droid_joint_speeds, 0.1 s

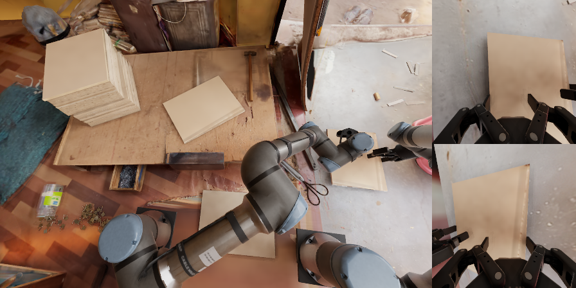R joints -125 -147 -92 -44 108 -36, 461 -689 50, 0 37 -93, -3 -93 -37, 88. L joints -143 -175 -35 -42 90 -50, 464 -524 43, 18 -25 -95, -7 -97 24, 88. Camera 77 11 1005, 37 12 -92, 12 -99 -8

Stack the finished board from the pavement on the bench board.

[0.02, 0.24, -0.09, -0.18, 0.05, 0.02, 0.00, 0.02, 0.30, -0.32, 0.01, 0.01, 0.03, 0.00]
